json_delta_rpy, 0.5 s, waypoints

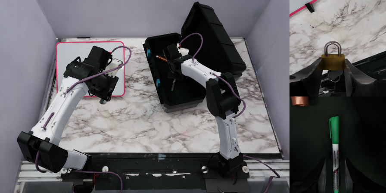R 471 -120 37, 52 -15 -84, -26 -97 2, 29. L 256 204 219, 35 -17 -92, -44 -90 0, 35. Camera -157 43 956, 48 0 -88, 0 -100 0

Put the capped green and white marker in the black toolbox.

{"right": {"position": {"x": -8.8, "y": 0.4, "z": 77.6}, "rotation": {"roll": 0.1, "pitch": -0.2, "yaw": 0.2}, "grip": 0.32}, "left": {"position": {"x": 0.6, "y": -0.2, "z": 0.1}, "rotation": {"roll": -0.4, "pitch": 0.1, "yaw": 0.0}, "grip": 0.00}}
